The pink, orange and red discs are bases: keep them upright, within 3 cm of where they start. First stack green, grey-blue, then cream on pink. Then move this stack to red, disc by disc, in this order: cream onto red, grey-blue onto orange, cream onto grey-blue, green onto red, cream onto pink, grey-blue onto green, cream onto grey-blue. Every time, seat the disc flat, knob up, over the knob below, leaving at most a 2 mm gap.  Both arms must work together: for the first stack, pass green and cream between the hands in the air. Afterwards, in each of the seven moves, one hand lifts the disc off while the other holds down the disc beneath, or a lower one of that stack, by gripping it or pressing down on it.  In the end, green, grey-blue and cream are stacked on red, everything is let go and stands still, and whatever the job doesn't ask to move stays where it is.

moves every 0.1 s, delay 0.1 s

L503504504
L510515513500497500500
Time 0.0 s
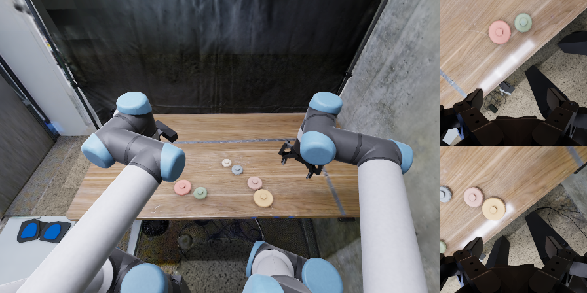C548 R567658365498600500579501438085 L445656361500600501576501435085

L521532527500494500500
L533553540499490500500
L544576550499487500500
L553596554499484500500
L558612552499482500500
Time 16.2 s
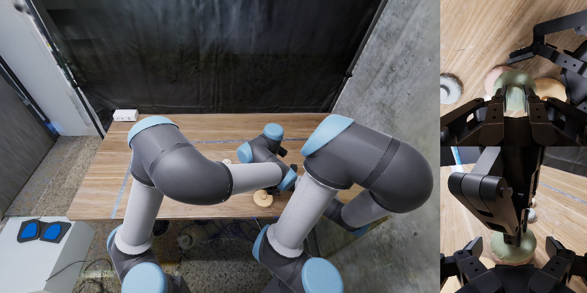C548 R549718396419541543547500588085 L549715397499600500567500425020

L504499499
L503499499
L504499499
L504500499
L504500499
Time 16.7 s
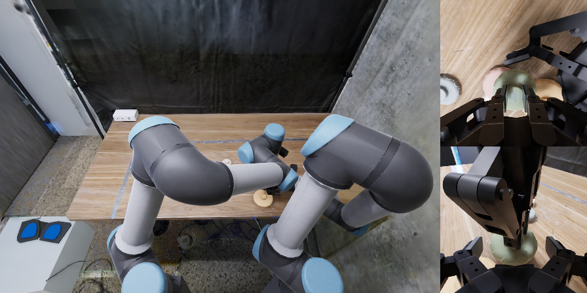C548 R549718396419541543547500588085 L550714397499600500567500425020

L504500498
L504500498
L504500498
L504500499
L503499499
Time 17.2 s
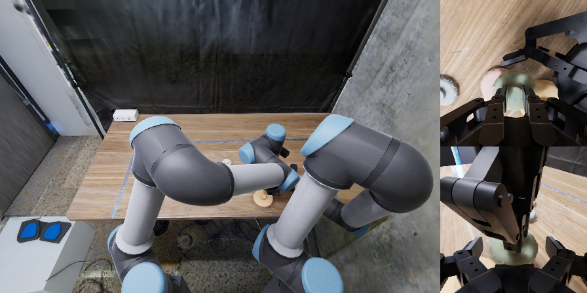C548 R549718396419541543547500588085 L551715396499600500567500425020

L502499500
R500501500500500500460
R500501500500500500460
R500501500500500500460
hold
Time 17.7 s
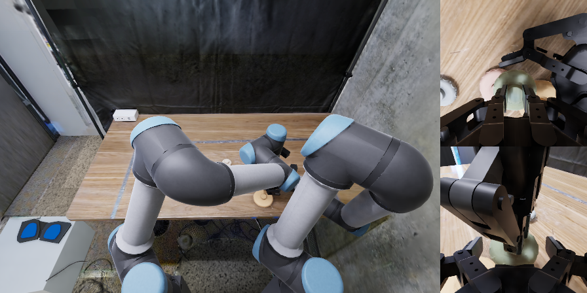C548 R549718396419541543547500588080 L552714396499600500567500425020

R500500500500500500460
R500500500500500500460
R500500500500500500460
R500500500500500500460
hold
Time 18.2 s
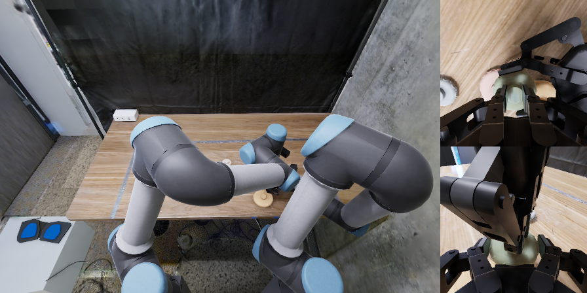C548 R549718396419541543547500588062 L552714396499600500567500425020

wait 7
L500500500500500499514
L500500500500500499511
L501500500500500499511
L501500500500500499512
L500500499500500500507
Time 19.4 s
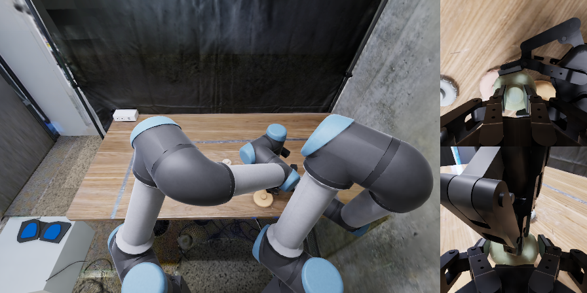C548 R549718396419541543547500588062 L552714396500600500567500425028

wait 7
R495502502 L495500503
R491503504 L491499505
R488504505 L488499507
R486505506 L486499508
R485505506 L485499508
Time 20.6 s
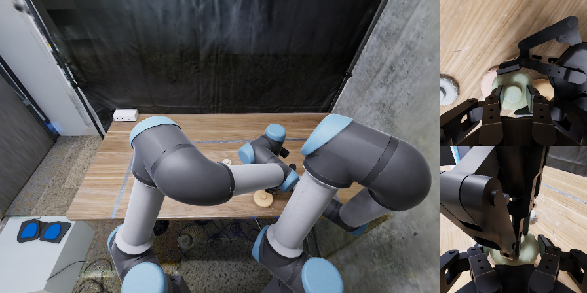C548 R548718397419541543547499588062 L550715396499600499566500425031

R486506506 L486498508
R487505505 L487498508
R488505504 L488498507
R489505504 L490498507
R490505503 L490498506
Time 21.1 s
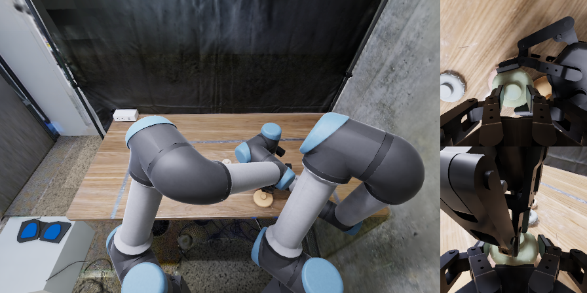C548 R544720399419541543547499588062 L546715398499600499566500425031

R493505502 L493498506
R494505502 L494498505501500499506
R495505501 L495498505501500499506
R496505501 L496498504501500499506
R497506500 L497498503500500499506
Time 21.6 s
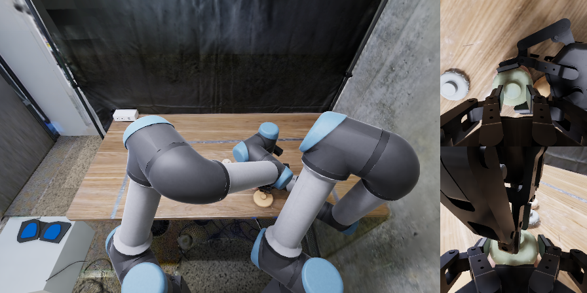C548 R542721400419541543547499588062 L545715399499600500566500425034

R498505500 L498498503
R499505500 L499498503
R499505499 L499498502
R500505499 L499498502
R500505499 L500498502
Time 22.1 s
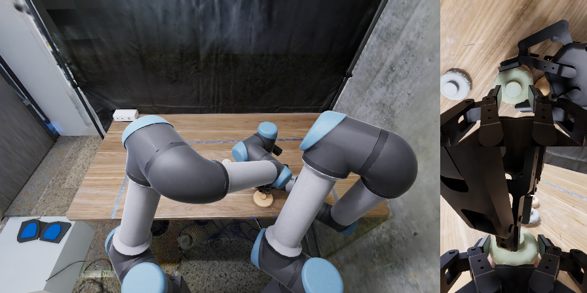C548 R542723400419541543547500588062 L544715399499600499566500425037

R500505500
R500504500
R500504500
R500504500
R500504500 L501500500501499500500
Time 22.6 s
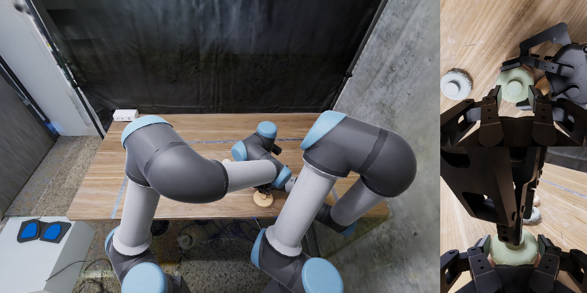C548 R541724400419541543547500588062 L544714400500600499566500425037

R500505500 L501500499501498500500
R500505500 L501500499501497500500
R500504500 L500501499500496500500
R500504500 L500502499500495501500
R500503500500500500522 L499502498500494501500
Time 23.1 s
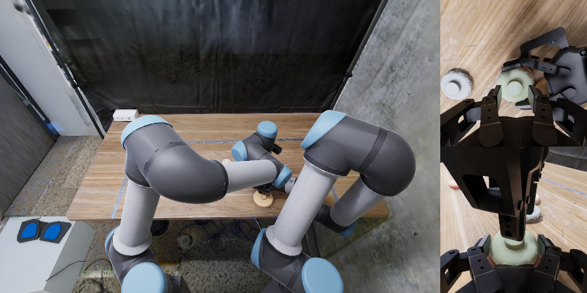C548 R541725400419541543547500588062 L544714400500600500568500427037

R500502500500500500522 L499502498500494501500
R500501500500500500522 L500502498500496500500
R500501500500500500522 L500502498
R500500500500500500522 L500502498
R500500500500500500509 L499502498
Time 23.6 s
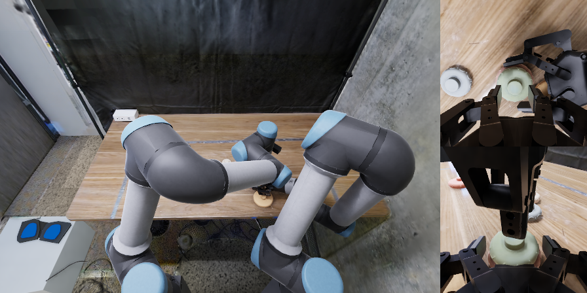C548 R541726400419541543547500588080 L544714400500600500572500431037

L499502498
L499502498
hold
hold
hold
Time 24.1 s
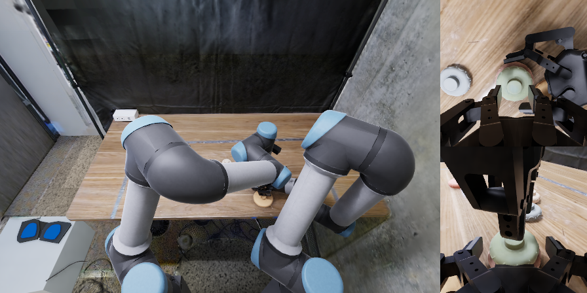C548 R541726400419541543547500588084 L544715400500600500572500431037

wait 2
L480506523500497500500
L439519562500491500500
L416526580500489500500
L424524571500490500500
L444518551500493500500
L467511529500495501500
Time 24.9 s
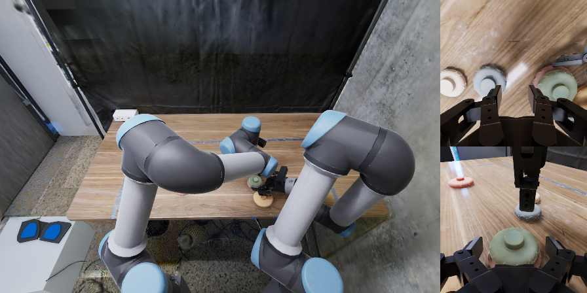C548 R541726400419541543547500588084 L529719414500600500577500436037

L483506516
L491504509
L495503505
L497502503
L499502502
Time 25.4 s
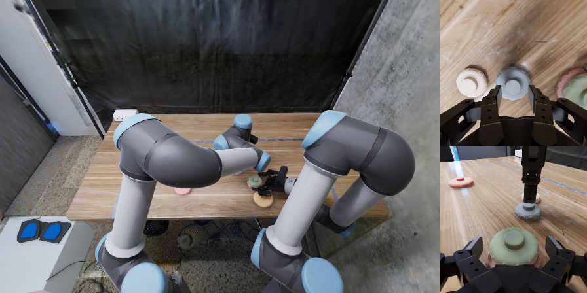C548 R541726400419541543547500588084 L522721419500600500579500438037

hold
hold
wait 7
L500505499
L500511500
L499511500
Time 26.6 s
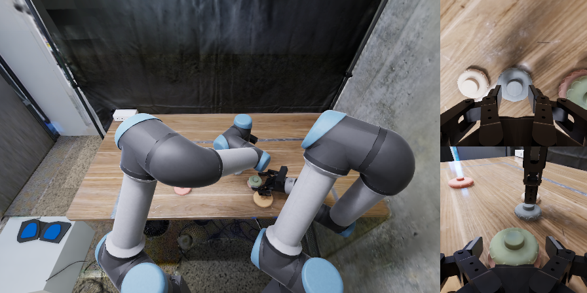C548 R541726400419541543547500588084 L522721420499600500579501439037

L499515500
L499518500
L499517499
L499515499
L498511499499502500500
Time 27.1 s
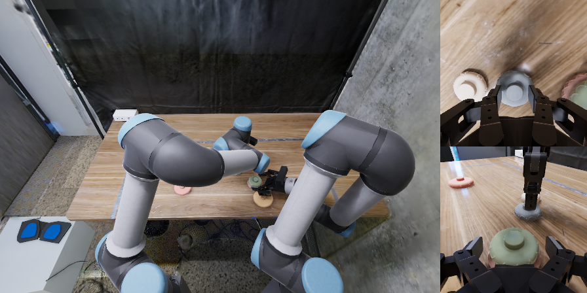C548 R541726400419541543547500588084 L522725420500600501579501439037

L498508499499504500500
L498505499499505500500
L498504499499506500500
L498502499500506500463
L498502500500506500463
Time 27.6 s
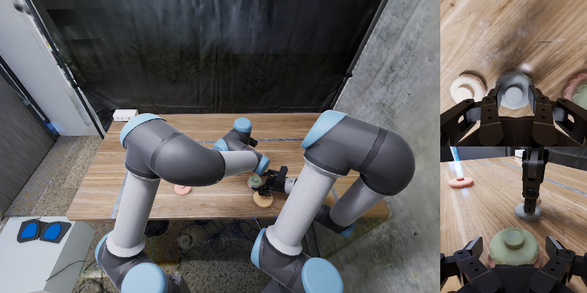C548 R541726400419541543547500588084 L523727420500600500576500435037

L498502500500504500463
L498501500
L498500500500501500476
L498499500500501500480
L498493500499500500480
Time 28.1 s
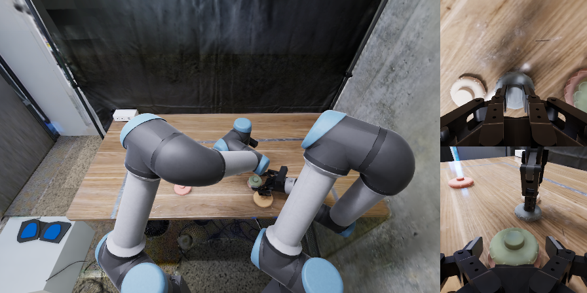C548 R541726400419541543547500588084 L523727420500600500574500432020

L498486500499500500480
L498472500
L499460501
L499457501
L499458501
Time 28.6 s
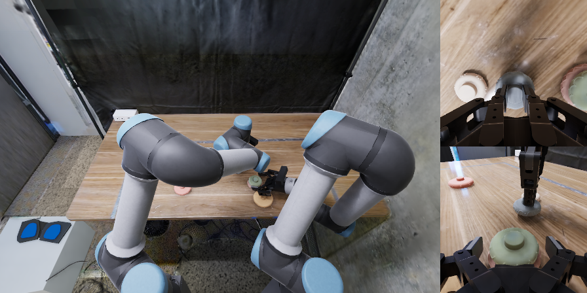C548 R541726400419541543547500588084 L522722419499600499573500432020

L499468502
L500477502
L500485502
L500491502
L500493502
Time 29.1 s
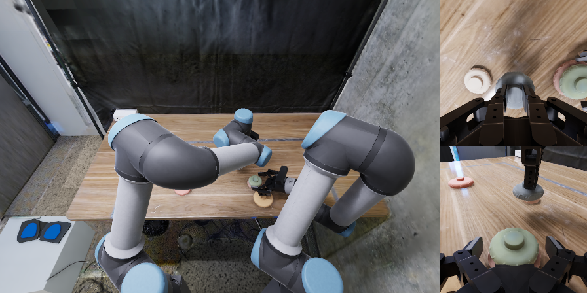C548 R541726400419541543547500588084 L522714419499600499573500432020

L500495502
L500496502
L500497502
L500498501
hold
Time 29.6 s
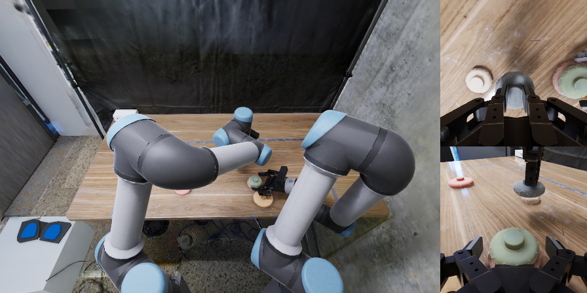C548 R541726400419541543547500588084 L522713420500600499573500432020

hold
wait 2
L524500480500503500490
L564499441500508500490
L583499420500511500490
L573499428500510500490
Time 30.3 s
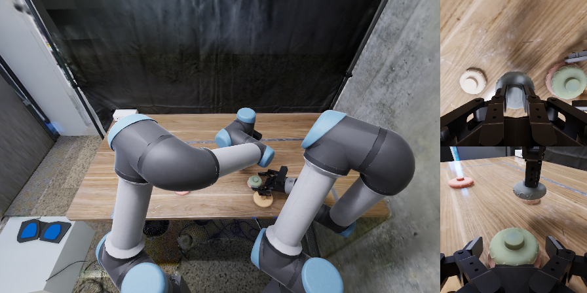C548 R541726400419541543547500588084 L528712416500600500572500431020

L551500447500507500490
L529501468500505500490
L514502483
L507502490
L503502494
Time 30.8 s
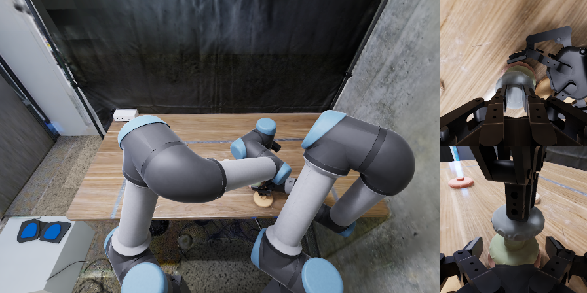C548 R541726400419541543547500588084 L543712401500600500567500426020

L501502496
L500501498
hold
hold
hold
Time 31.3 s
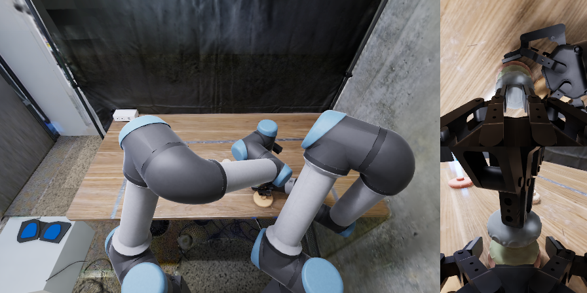C548 R541726400419541543547500588084 L544712400500600500566500425020

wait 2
L499504501
L500508500
L500511500
L499513500
L499514500
L499514500
L499513500
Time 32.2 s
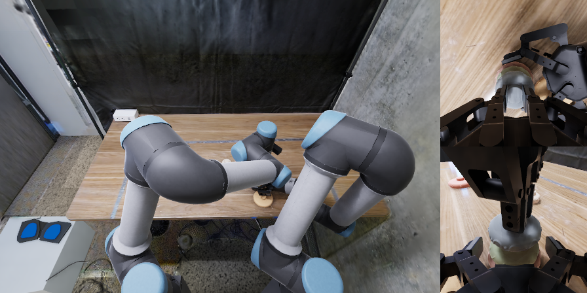C548 R541726400419541543547500588084 L544714400501600500566500425020

L499513500
L499512500500498501490
L499511500500496501490
L499510500500495501490
L499508499500494501490
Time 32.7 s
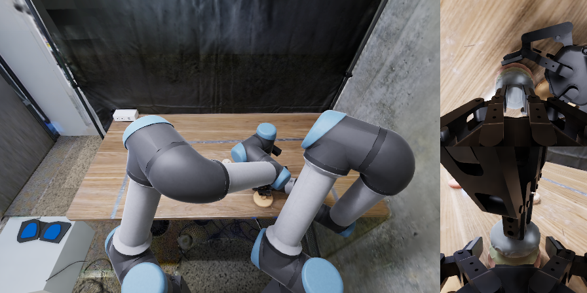C548 R541726400419541543547500588084 L544716400501600500567500426020

L499507499500494501517
L499506499500494501517
L499505499500495501517
L499505499499497501517
R503495499 L500500499499498501512
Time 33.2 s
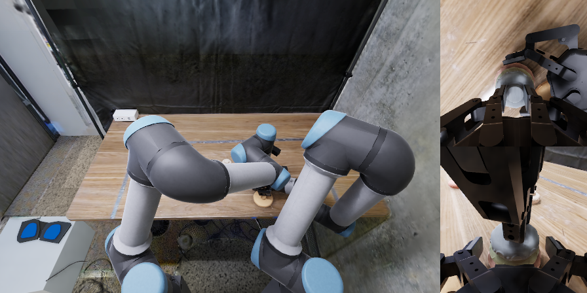C548 R541726400419541543547500588084 L544717400500600500572500430031

R505491498 L500495499
R511479495 L500484500
R516470492 L500472500
R520461489 L501462501
R523457487 L501456501
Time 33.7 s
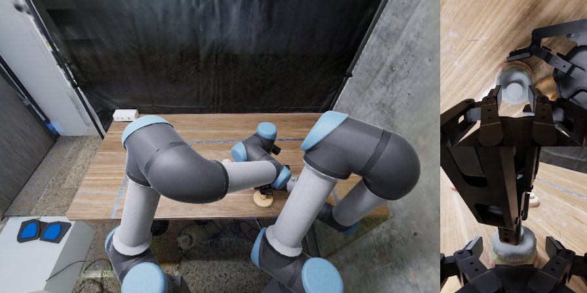C548 R543722399419540543547500588084 L543714399500600499572500431037

R520461488 L501460501
R518466490 L501465501
R512476493 L501476501
R508485496 L501484501
R505492498 L501491501
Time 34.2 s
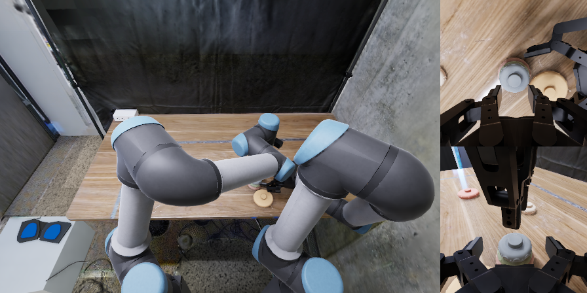C548 R549711395419540543547500588084 L543704399499600499572500431037

R504496500 L501494501
R503498500 L501496501
R502499501 L501497501
R502499501 L501499501
hold
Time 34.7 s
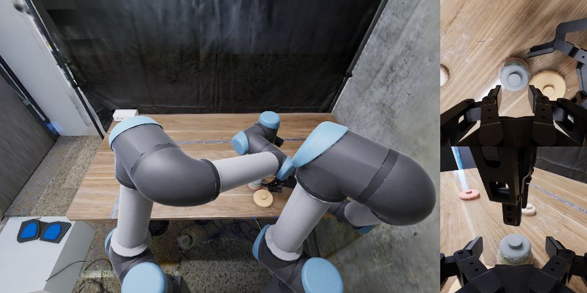C548 R549710395419540543547500588084 L543702400500600499572500431037

hold
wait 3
L492506511500498500500
L469520537500492500500
L438538568500485500500
L407555593500478500500
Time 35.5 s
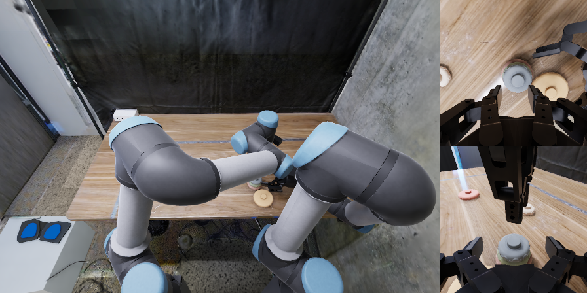C548 R550710395419541543547500588084 L541703403500600500574500433037

L418548579500481500500
L408551578500481500500
L420543561500484500500
L440532543500489500500
L460521527500493500500
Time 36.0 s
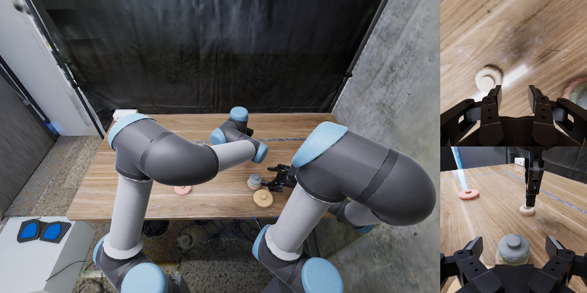C548 R550710395419541543547500588084 L516717426500600500586500448037

L478513514500496500500
L489508507
L495505503
L498503501
hold
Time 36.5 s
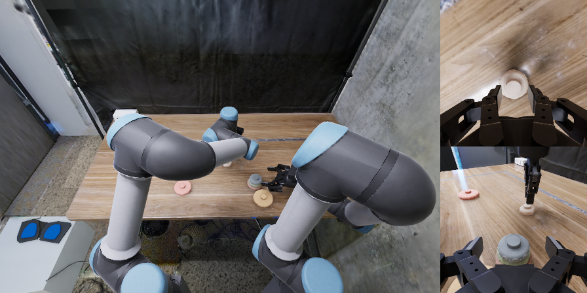C548 R550710395419541543547500588084 L509721431500600500588500453037

hold
hold
L502499499
L501499499
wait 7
L500505500
L499511501
L499512501
L499517500
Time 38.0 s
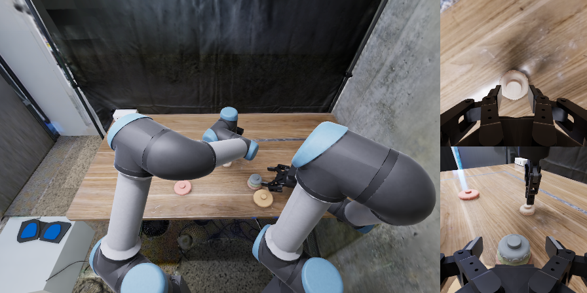C548 R550710395419541543547500588084 L509722431500600500588500453037

L498520500
L498519499
L498517499
L498513499499501501500
L498510499499503501500
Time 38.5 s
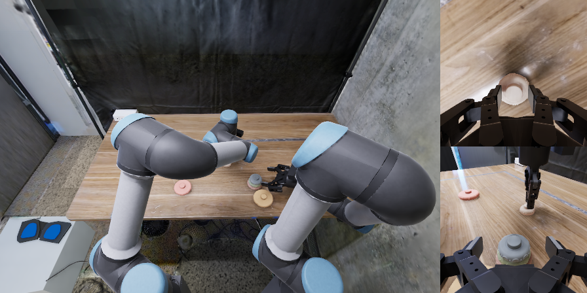C548 R550710395419541543547500588084 L509725432501600501588500453037

L498508499499504501500
L498506499499505501500
L498505499499506501463
L498504499499506500463
L499503499500505500463
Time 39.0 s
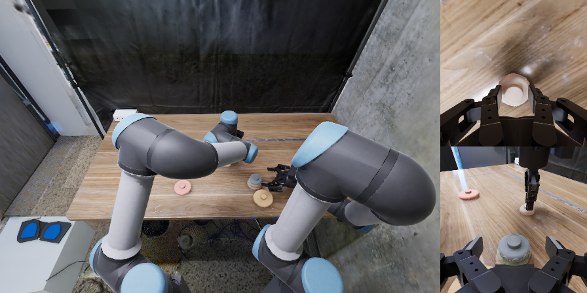C548 R550710395419541543547500588084 L509726431500600500586500449037

L499503500500503500490
L499502500500502500476
L499501500500501500481
L498496499500500500481
L498491499500500500481
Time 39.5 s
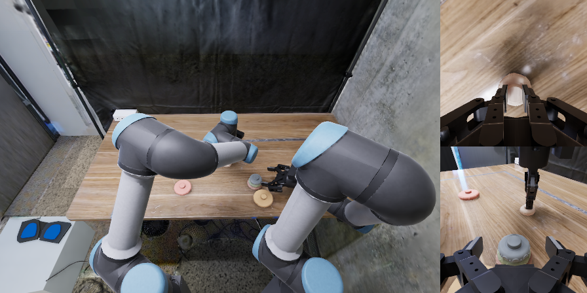C548 R550710395419541543547500588084 L509726432500600500584500446020

L498481499
L499472500
L499470500
L499470501
L499478501
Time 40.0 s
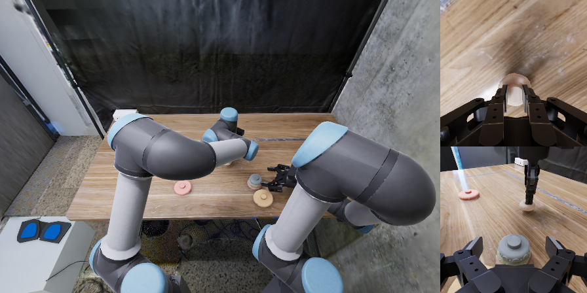C548 R550710395419541543547500588084 L509721431500600500584500446020

L500485501
L500491501
L500495501
L500497502
L500497502
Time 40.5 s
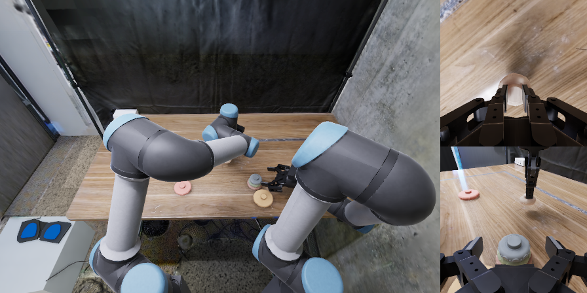C548 R550710395419541543547500588084 L508717431500600500584500446020

L500498502
hold
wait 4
L512498491
L544490469500503501490
L582481438499505501490
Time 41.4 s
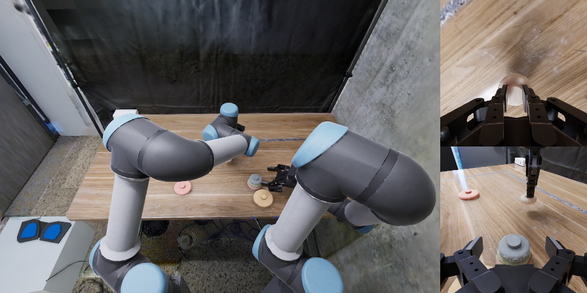C548 R550710395419541543547500588084 L509716431500600500584500446020

L611474407499508501490
L594479417499507501490
L592479409500507500490
L572484421500506500490
L551489441500504500490
